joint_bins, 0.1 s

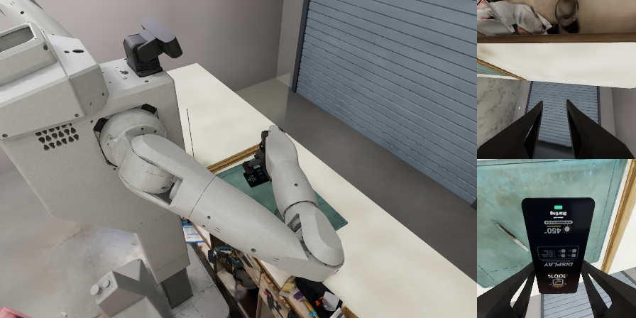R joints -55 -54 74 120 28 17 78, 448 -114 372, 9 16 -98, 15 97 17, 72. L joints 34 127 -100 -126 -96 27 -11, 217 551 399, 77 -17 -62, 14 99 -10, 39. Camera -111 -728 1214, 41 60 -68, 82 -57 0

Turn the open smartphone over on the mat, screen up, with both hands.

129 131 132 125 130 131 132 89 119 115 128 136 127 135 138 114
